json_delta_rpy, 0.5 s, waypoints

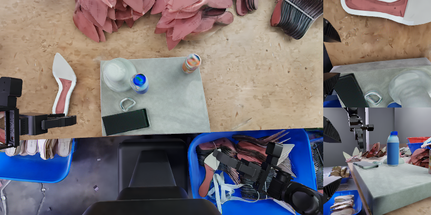R 145 -229 127, 43 90 -13, -5 -12 -99, 59. L 278 280 129, 8 -45 -89, -10 -89 44, 53. Camera 300 -7 767, 2 -5 -100, -1 -100 5

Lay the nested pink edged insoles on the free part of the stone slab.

{"right": {"position": {"x": 0.7, "y": 0.3, "z": 0.2}, "rotation": {"roll": 0.0, "pitch": -0.2, "yaw": 0.0}, "grip": 0.63}, "left": {"position": {"x": 61.5, "y": 60.1, "z": -36.1}, "rotation": {"roll": 20.7, "pitch": 2.8, "yaw": -6.7}, "grip": 0.68}}
